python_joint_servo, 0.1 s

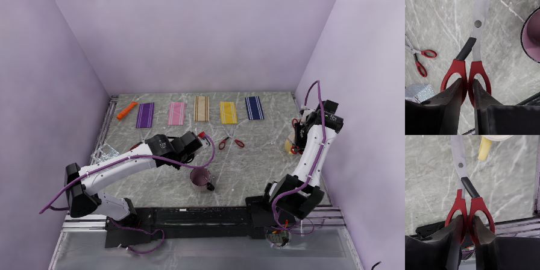R joints -37 64 71 -76 -5 -21, 157 -420 204, 34 -13 -93, -27 -96 4, 16. L joints -66 82 76 -62 -23 1, 179 69 187, 51 -15 -85, -79 -49 -38, 15. Camera -203 -2 923, 55 -4 -84, -11 -99 -2
right.servo_j([-0.654, 1.117, 1.231, -1.335, -0.096, -0.373])
right.gripper.move(0.016)
left.servo_j([-1.148, 1.439, 1.319, -1.076, -0.409, 0.023])
left.gripper.move(0.015)

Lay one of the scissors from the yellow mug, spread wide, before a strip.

right.servo_j([-0.584, 0.983, 1.009, -1.016, -0.149, -0.290])
right.gripper.move(0.000)
left.servo_j([-1.125, 1.507, 1.266, -0.856, -0.505, -0.198])
left.gripper.move(0.000)
